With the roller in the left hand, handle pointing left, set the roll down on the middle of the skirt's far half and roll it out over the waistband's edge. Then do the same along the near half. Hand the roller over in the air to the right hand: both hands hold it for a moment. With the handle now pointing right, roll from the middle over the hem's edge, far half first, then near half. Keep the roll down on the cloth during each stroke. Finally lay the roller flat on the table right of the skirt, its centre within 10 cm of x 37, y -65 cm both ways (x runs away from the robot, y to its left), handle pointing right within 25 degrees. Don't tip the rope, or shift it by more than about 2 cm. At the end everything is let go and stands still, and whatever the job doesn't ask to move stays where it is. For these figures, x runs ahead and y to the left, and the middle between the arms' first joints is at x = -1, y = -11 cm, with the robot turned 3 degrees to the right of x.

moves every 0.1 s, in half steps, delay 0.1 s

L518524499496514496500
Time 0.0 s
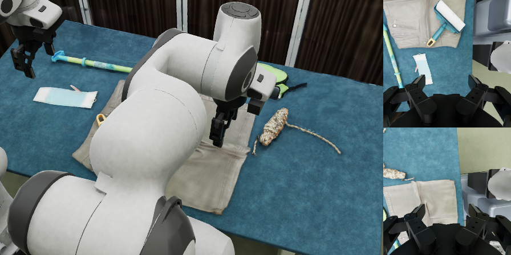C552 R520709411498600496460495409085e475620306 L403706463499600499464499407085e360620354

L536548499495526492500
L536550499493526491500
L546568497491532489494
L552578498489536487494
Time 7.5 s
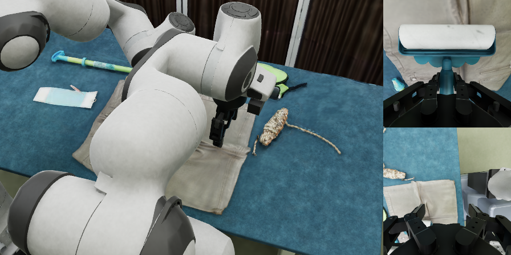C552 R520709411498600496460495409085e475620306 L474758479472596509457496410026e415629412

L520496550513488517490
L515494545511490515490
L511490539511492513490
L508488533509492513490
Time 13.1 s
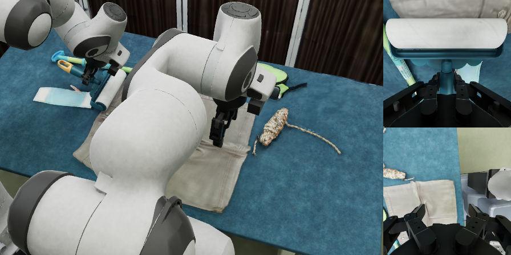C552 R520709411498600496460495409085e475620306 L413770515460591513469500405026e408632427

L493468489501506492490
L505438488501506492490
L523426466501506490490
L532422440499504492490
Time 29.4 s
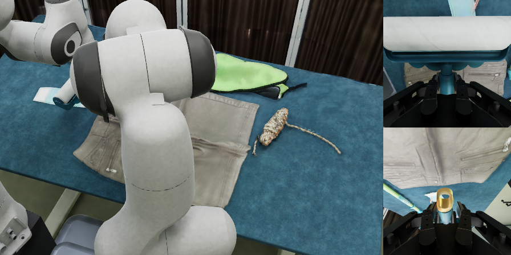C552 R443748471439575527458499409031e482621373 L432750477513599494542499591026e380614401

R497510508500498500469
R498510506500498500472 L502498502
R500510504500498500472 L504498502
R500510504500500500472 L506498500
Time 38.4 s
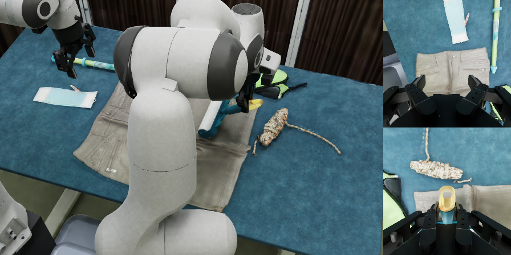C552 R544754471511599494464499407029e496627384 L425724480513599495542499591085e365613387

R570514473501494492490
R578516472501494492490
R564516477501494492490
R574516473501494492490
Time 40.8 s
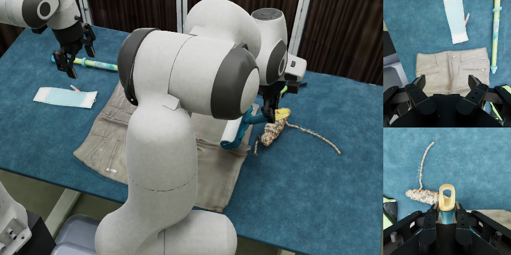C552 R554745452515598492466498406029e498619369 L425724480513599495542499591085e365613387

R404512465509500515490
R420510474511500513490
R416510476513500513490
R412510473513502515490
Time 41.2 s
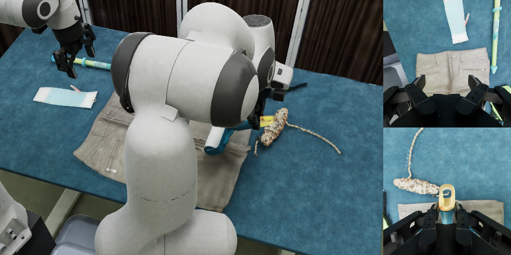C552 R544747449512599493466498406029e497617364 L425724480513599495542499591085e365613387

R402514471513502517490
R418510476511502515490
R416512476511502513490
R414512476513502513490
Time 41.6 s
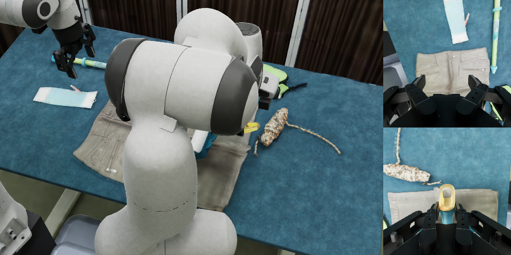C552 R532749444506600495467497406029e496615359 L425724480513599495542499591085e365613387

R404514473513502515490
R419510478511502513490
R418512476511502513490
R416512476511504513490
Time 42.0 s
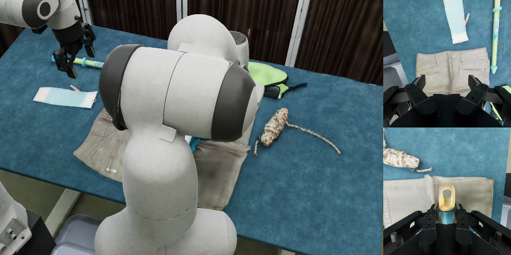C552 R520751441501600497467498406029e495614355 L425724480513599495542499591085e365613387

R410514473511504515490
R421512478511504513490
R429512481509502509490
R441512484510502507490
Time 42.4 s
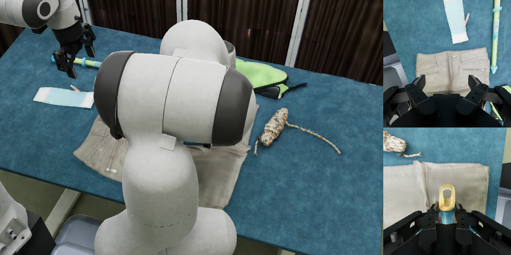C552 R509753437496600499467498406029e494614352 L425724480513599495542499591085e365613387

R447512486510504505490
R455512489508504505490
R461510489508504505490
R467508492508504505490
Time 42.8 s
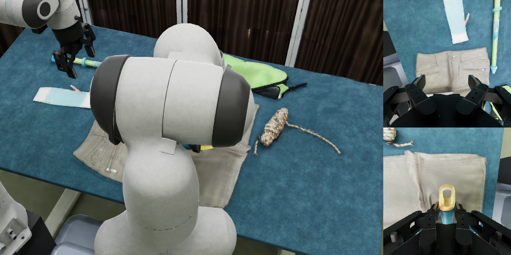C552 R504755436496600499467498406029e493613351 L425724480513599495542499591085e365613387

R470506494508504505490
R472504496508504505490
R474504496508504505490
R474504496508504505490
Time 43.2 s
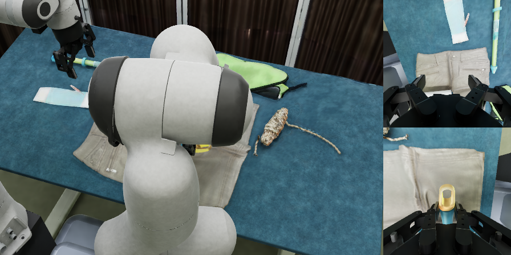C552 R501756434495600500467498406029e493613351 L425724480513599495542499591085e365613387

R478504498506502502490
R484502499506502502490
R488500501506504502490
R492500501508504503490
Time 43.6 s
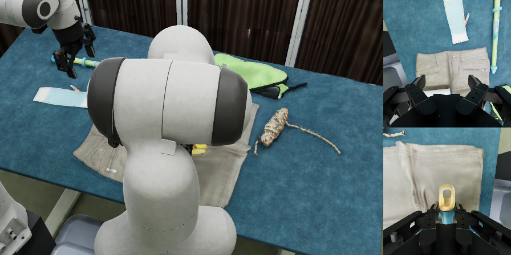C552 R499756434495600500467498406029e493613351 L425724480513599495542499591085e365613387

R492500501508504503490
R492500501506502502490
R492500499
R494498500
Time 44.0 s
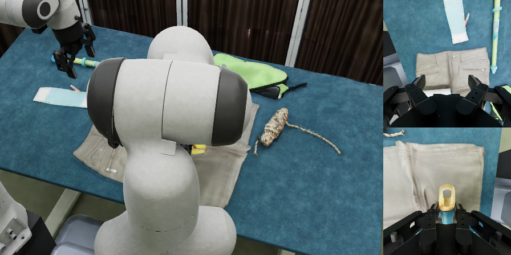C552 R498756434494600502466499406029e492613351 L425724480513599495542499591085e365613387

hold
hold
hold
hold
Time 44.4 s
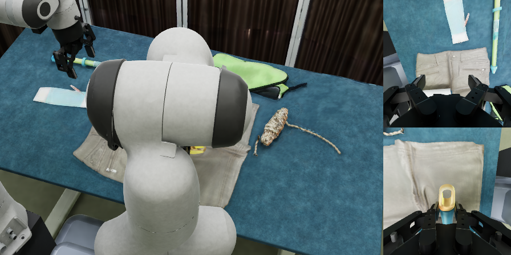C552 R498756434494600503465500406029e493613350 L425724480513599495542499591085e365613387

hold
hold
hold
hold
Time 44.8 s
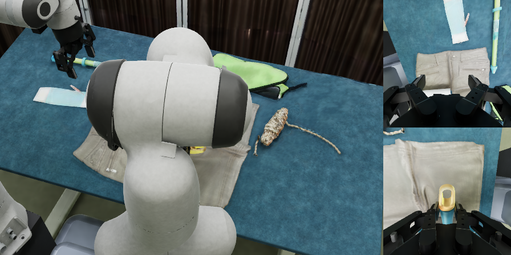C552 R498756434494600503466500406029e492613350 L425724480513599495542499591085e365613387

R506524496502500504490
R511546493502500506490
R523556488
R537560485
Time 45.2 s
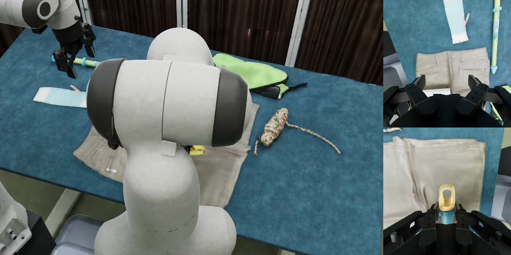C552 R499760433490599504466501406029e492614352 L425724480513599495542499591085e365613387

R553544484
R565528483
R580516478498500494490
R594510473498502494490
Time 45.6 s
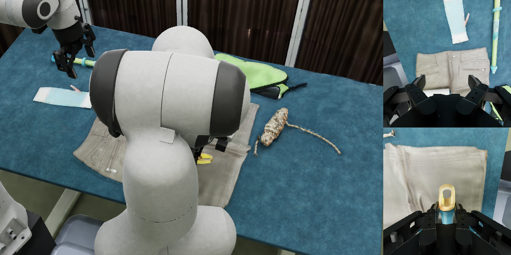C552 R505763430490599504466500406029e493614356 L425724480513599495542499591085e365613387

R578508476498500494490
R584506474497500492490
R586506472497498490490
R570506475497498492490
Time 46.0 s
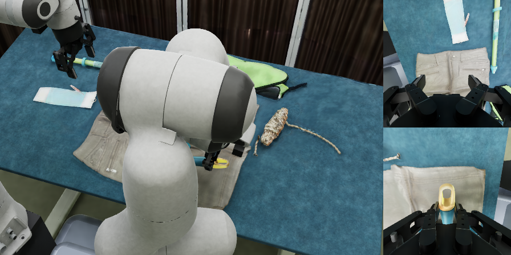C552 R518764426493600504465501406029e496614355 L425724480513599495542499591085e365613387

R578504472497498492490
R585504468495498490490
R572504473495498490490
R580504470495498490490
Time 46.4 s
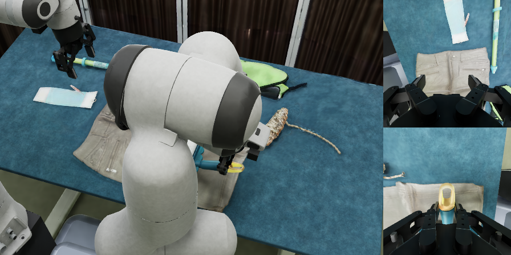C552 R528764422496600503464501407029e498614354 L425724480513599495542499591085e365613387

R587504468495498490490
R572504475495496492490
R582506472495496492490
R590506471493496489490
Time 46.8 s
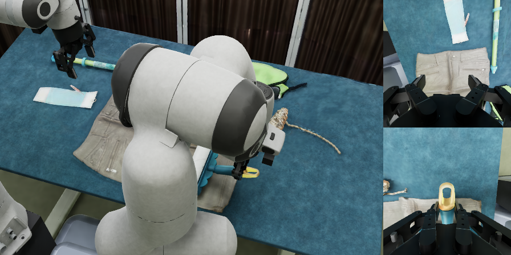C552 R537763418498600502465502406029e499614353 L425724480513599495542499591085e365613387

R578506478493498491490
R588508474493498489490
R596510473493498489490
R584510478493496489490
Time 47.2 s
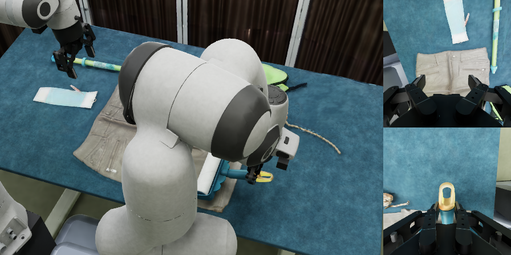C552 R545763415501600502464502407029e501615353 L425724480513599495542499591085e365613387

R592510473491498489490
R598510471491498489490
R584512476491498491490
R592512473491496489490
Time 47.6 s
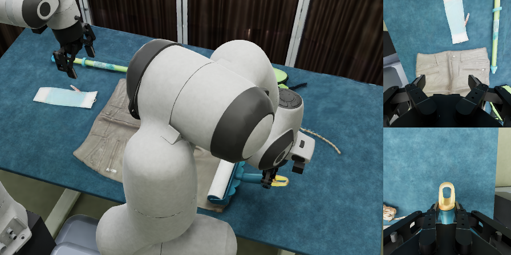C552 R555763412503600501464503407029e503615354 L425724480513599495542499591085e365613387

R592512471491496489490
R586512474491496489490
R580510476493498491490
R572508477492498493490
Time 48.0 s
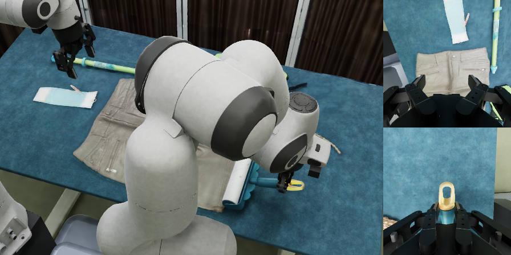C552 R566763408506600501465503406029e505616356 L425724480513599495542499591085e365613387

R555506484492498495490
R543478489494498498490
R533452492494498498490
R525454494494498500490
